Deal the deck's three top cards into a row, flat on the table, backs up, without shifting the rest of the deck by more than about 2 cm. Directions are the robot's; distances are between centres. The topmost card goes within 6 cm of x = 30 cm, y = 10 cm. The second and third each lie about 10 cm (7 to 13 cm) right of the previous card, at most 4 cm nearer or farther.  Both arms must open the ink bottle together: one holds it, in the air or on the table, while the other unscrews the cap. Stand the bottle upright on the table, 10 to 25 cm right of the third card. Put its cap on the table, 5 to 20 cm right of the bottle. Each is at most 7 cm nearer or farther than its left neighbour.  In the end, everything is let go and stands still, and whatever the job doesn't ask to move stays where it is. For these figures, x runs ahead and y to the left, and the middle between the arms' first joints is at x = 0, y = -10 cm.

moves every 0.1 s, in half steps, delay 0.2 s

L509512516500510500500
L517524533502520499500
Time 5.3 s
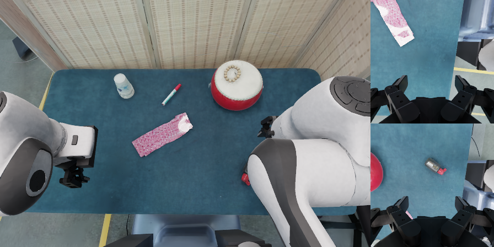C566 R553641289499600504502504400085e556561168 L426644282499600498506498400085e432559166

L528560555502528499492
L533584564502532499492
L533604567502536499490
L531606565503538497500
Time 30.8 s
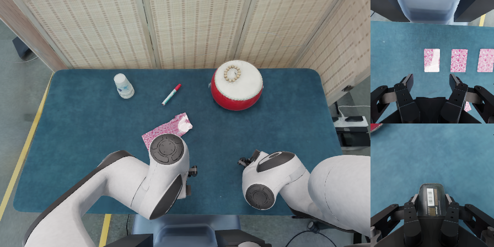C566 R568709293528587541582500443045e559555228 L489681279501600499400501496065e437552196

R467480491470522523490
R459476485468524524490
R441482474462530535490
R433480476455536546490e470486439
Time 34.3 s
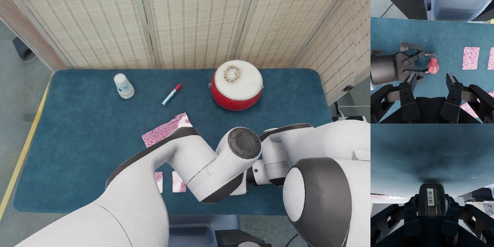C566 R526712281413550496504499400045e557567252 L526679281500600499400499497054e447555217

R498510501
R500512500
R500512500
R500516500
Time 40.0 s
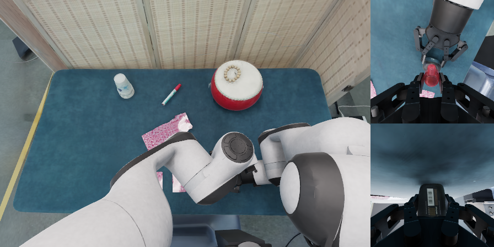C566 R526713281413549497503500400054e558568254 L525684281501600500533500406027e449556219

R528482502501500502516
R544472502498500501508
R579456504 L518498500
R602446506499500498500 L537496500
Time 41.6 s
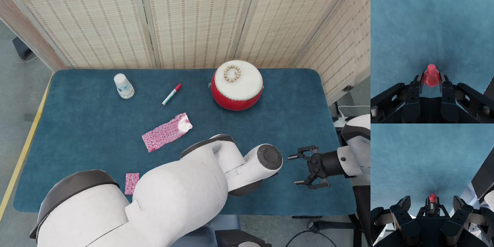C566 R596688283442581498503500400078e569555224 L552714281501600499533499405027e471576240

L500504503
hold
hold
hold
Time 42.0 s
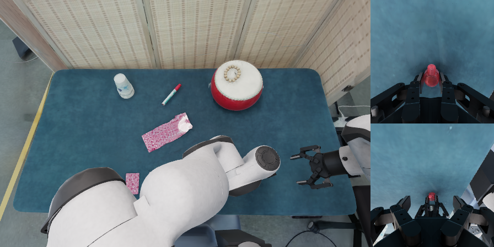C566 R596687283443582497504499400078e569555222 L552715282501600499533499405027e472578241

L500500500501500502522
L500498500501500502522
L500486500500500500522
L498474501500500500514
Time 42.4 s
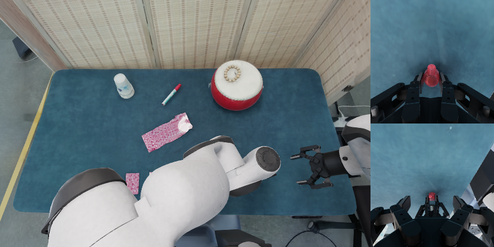C566 R596687283443582497503499400078e569555222 L552716282501600500533500405035e472577241

L497446500
L497426497
L498406494
L496402495
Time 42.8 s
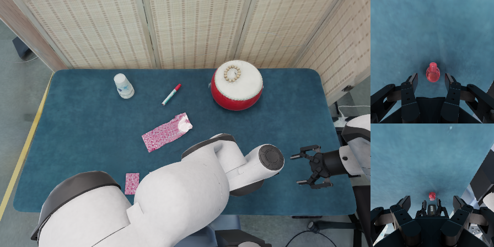C566 R596687283443582497503499400078e569555222 L553706283501600501533501406049e469573238

L496416495
L497432497
L497456497
L500468497
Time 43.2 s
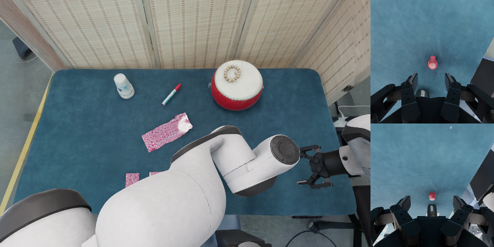C566 R596687283443582497503499400078e569555222 L552688282501600501533501406049e463566232

L497484497
L500494497
hold
hold
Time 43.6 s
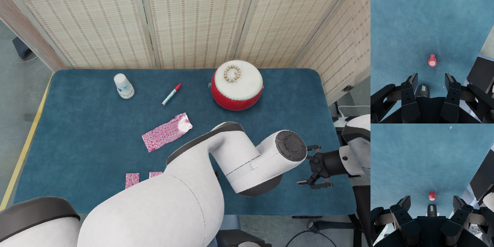C566 R596687283443582497503499400078e569555222 L552684282501600501533501406049e462564230

hold
hold
hold
hold
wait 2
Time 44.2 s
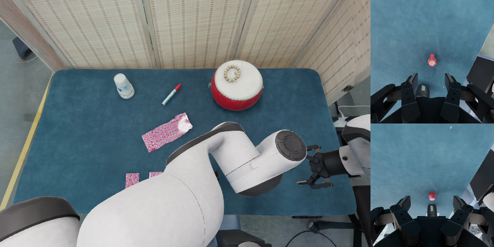C566 R596687283443582497503499400078e569555222 L552684282501600500533500406049e462564230

hold
hold
hold
hold
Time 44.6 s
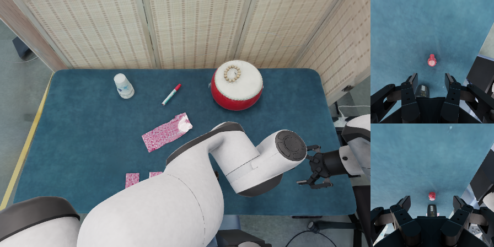C566 R596687283443582497503499400078e569555222 L552684282501600500533500405049e462564230

hold
hold
hold
hold
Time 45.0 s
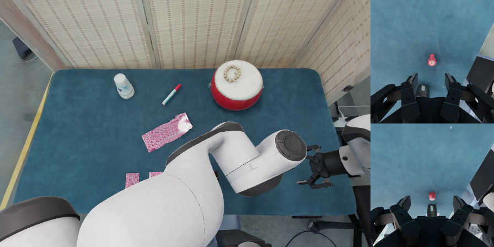C566 R596687283443582497503499400078e569555222 L552684282501600500533500405049e462564230

done
